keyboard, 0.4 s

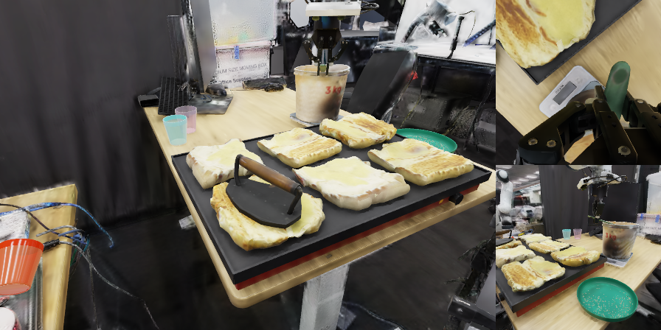R 225 170 891, -1 100 -7, -97 0 24, 21. Camera 382, -1 48 88, 100 2 0

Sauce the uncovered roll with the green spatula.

> a1 f1 w1 x15
